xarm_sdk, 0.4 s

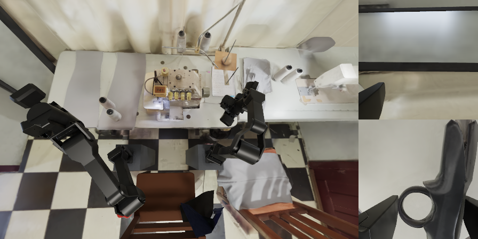R 242 -328 54, 6 8 -99, 80 -60 0, 43. L 187 443 351, 54 83 -11, 21 -1 98, 71. Camera -3 -11 812, 26 -5 -96, 0 -100 5
right.set_servo_cartesian([242.3, -328.4, 53.8, -180.0, -5.8, 53.2])
right.set_gripper_position(427)
left.set_servo_cartesian([186.8, 443.2, 350.6, 96.3, -10.3, 145.8])
left.set_gripper_position(701)

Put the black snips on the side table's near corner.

right.set_servo_cartesian([263.0, -470.4, 34.8, -180.2, -5.2, 53.7])
right.set_gripper_position(326)
left.set_servo_cartesian([186.7, 443.2, 350.7, 96.3, -10.3, 145.8])
left.set_gripper_position(699)
